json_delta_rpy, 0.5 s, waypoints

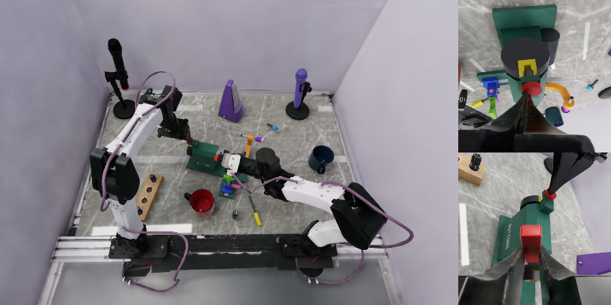R 270 15 194, 36 92 -16, 79 -21 58, 19. L 359 142 180, 12 -13 -98, 95 -26 15, 0. Camera -165 17 978, 51 -4 -86, -2 -100 3

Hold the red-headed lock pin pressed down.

{"right": {"position": {"x": -0.7, "y": -3.4, "z": -2.3}, "rotation": {"roll": -1.0, "pitch": -0.2, "yaw": -0.5}, "grip": 0.00}, "left": {"position": {"x": 1.2, "y": 1.8, "z": -7.2}, "rotation": {"roll": 1.0, "pitch": 0.9, "yaw": 0.0}}}
